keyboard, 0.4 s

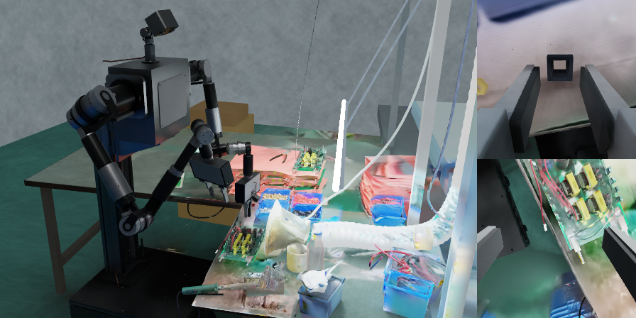R -69 704 1542, 20 95 24, 77 -1 -64, 58. L 39 908 1820, 0 100 0, -46 0 -89, 22. Camera 924, 0 34 94, 100 0 0

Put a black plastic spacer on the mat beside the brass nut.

L> a2 r63 w2 i1 z23
